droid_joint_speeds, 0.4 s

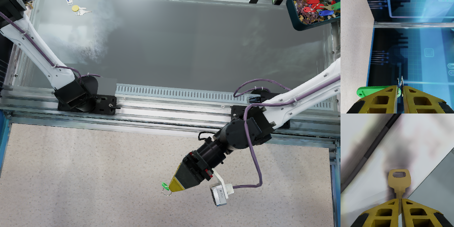R joints -144 121 87 -38 -2 -4, -373 -587 22, -23 -22 -95, -65 76 -2, 0. L joints -57 63 23 38 -11 -91, 227 15 232, 70 -71 -3, 2 -2 100, 5. Camera 168 4 752, -20 -2 -98, -8 100 0

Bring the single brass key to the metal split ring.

[0.00, 0.04, -0.04, 0.08, 0.00, 0.00, 1.00, 0.00, 0.00, 0.00, 0.00, 0.00, 0.00, 1.00]
